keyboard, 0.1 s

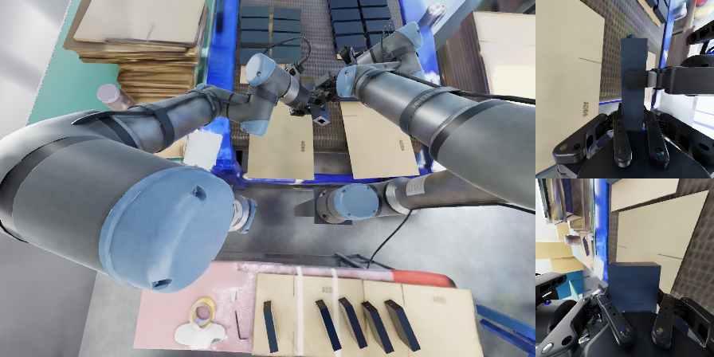R 185 602 454, -70 71 -10, 70 70 9, 77. L 189 586 395, 70 71 10, 70 -71 10, 35. Camera 911, 0 98 22, 100 0 0

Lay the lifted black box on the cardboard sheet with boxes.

R> x40 L> x35
